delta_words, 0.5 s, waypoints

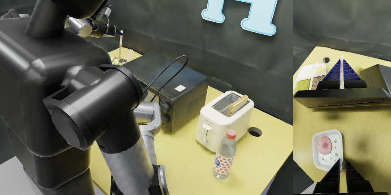R -85 798 763, -21 85 48, 81 43 -40, 16. L -136 581 1309, 61 42 67, 79 -23 -57, 10. Camera 821, 0 61 79, 100 0 0

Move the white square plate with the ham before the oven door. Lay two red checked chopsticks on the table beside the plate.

R right 3 up 20 near 7 tipaway 0 open 5 L left 9 down 7 near 26 tipnear 5 tipleft 4 close 10
